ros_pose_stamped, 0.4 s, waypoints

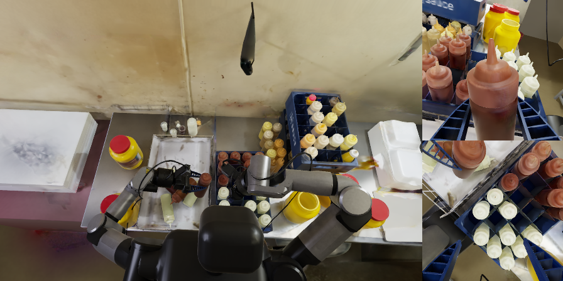R 285 -90 379, 14 16 -98, 76 -65 0, 84. L 345 57 270, 2 -95 -32, -96 -11 26, 53. Camera 4 28 1359, 47 0 -88, 4 -100 2
right_pose: {position: {x: 0.2847, y: -0.0899, z: 0.3789}, orientation: {x: -0.904, y: -0.413, z: -0.097, w: 0.045}}
right_gripper: {position: 0.0838}
left_pose: {position: {x: 0.3450, y: 0.0573, z: 0.2699}, orientation: {x: 0.652, y: -0.484, z: 0.357, w: 0.461}}
left_gripper: {position: 0.0533}

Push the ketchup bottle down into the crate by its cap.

right_pose: {position: {x: 0.2848, y: -0.0899, z: 0.3790}, orientation: {x: -0.904, y: -0.413, z: -0.097, w: 0.045}}
left_pose: {position: {x: 0.3325, y: -0.0256, z: 0.3128}, orientation: {x: 0.510, y: -0.494, z: 0.506, w: 0.489}}
left_gripper: {position: 0.0123}
